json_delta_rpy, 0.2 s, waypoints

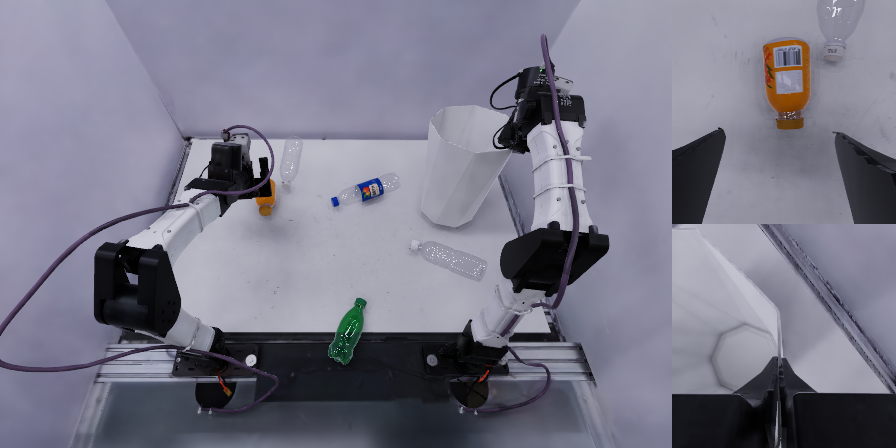R 437 -421 302, 54 -48 -69, -63 -77 5, 2. L 428 250 157, 75 1 -66, 5 -100 5, 93. Camera -111 10 854, 51 0 -86, 0 -100 0

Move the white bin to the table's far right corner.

{"right": {"position": {"x": 34.6, "y": -25.2, "z": 20.2}, "rotation": {"roll": 0.3, "pitch": -9.9, "yaw": -1.4}, "grip": 0.00}, "left": {"position": {"x": 0.0, "y": -7.0, "z": -17.4}, "rotation": {"roll": -0.4, "pitch": -0.7, "yaw": 0.9}}}
